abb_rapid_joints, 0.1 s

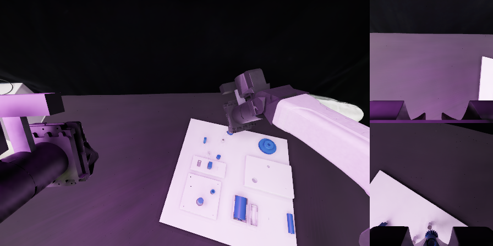R joints 13 126 104 -42 0 0, 480 -136 60, 43 11 -89, 24 -97 -1, 13. L joints -1 72 72 -42 -1 0, 335 248 232, 74 0 -67, 0 -100 0, 25. Camera 208 49 547, 54 -3 -84, -5 -100 0
T_ROB_R: MoveAbsJ [13.5,125.6,104.2,-42.1,-0.3,-0.2], vmax, fine, tool0;
T_ROB_R: g_MoveTo 12.6;
T_ROB_L: MoveAbsJ [-0.7,71.6,71.8,-42.0,-0.8,-0.3], vmax, fine, tool0;
T_ROB_L: g_MoveTo 24.9;

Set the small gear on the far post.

T_ROB_R: MoveAbsJ [14.1,126.5,105.7,-41.5,0.3,0.4], vmax, fine, tool0;
T_ROB_R: g_MoveTo 0.0;
T_ROB_L: g_MoveTo 24.6;
